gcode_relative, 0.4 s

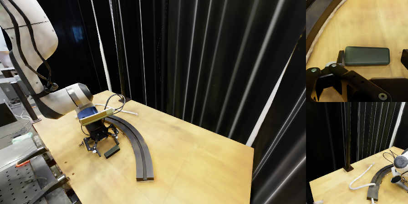R 402 -101 21, -5 -76 -65, -100 4 3, 88. Camera 243 -503 480, 67 57 -49, 64 -77 -3

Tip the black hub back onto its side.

G91 G1 X0.3 Y0.0 Z-1.4 A-0.2 B-0.4 C0.1 S87.5
